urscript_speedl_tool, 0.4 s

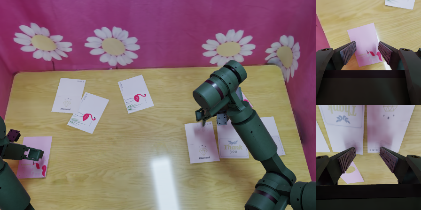R 186 897 403, 4 100 9, -100 4 -9, 61. L -395 878 290, 6 97 25, 97 0 -24, 59. Camera 929, 0 89 46, 100 0 0

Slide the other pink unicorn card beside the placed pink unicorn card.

speedl(in_tool([-0.057, -0.049, 0.015, -0.20, 0.03, -0.69]), a=5) # right
rq_move(74) # right
speedl(in_tool([0.000, 0.000, 0.000, 0.00, 0.00, 0.00]), a=5) # left
rq_move(76) # left
